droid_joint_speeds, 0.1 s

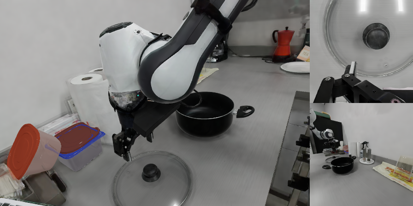R joints 27 39 5 -100 -13 140 43, 584 346 123, 7 -4 -100, 3 100 -3, 88. Camera 260 604 478, 60 -66 -45, -77 -62 -13

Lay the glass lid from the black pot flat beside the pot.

[-0.02, 0.04, 0.01, 0.05, 0.02, -0.04, -0.03, 0.00]
